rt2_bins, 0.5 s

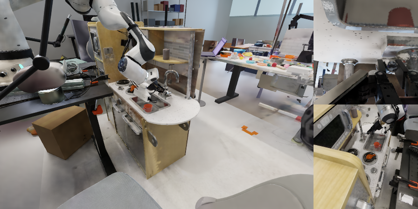R 666 -271 59, 75 7 -66, -12 99 -3, 20. Camera 186 -949 447, 46 74 -49, 85 -53 0

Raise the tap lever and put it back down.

0 139 129 140 129 129 129 255
